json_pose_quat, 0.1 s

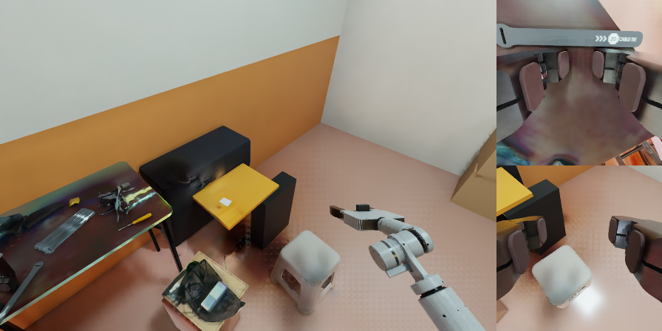R 734 -429 -26, 76 -1 -65, 0 -100 1, 101. L 356 743 10, -1 1 -100, -100 3 1, 46. Base. Camera 57 1 779, 77 0 -64, 0 -100 0
{"right": {"position": [0.734, -0.429, -0.026], "rotation": [0.004, 0.907, 0.002, 0.420], "gripper": 0.101}, "left": {"position": [0.356, 0.743, 0.010], "rotation": [0.000, 0.697, -0.717, -0.005], "gripper": 0.046}, "base": [0.000, 0.000, 0.000]}

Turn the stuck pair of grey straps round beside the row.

{"left": {"position": [0.355, 0.733, 0.010], "rotation": [0.002, 0.724, -0.689, -0.003], "gripper": 0.045}}
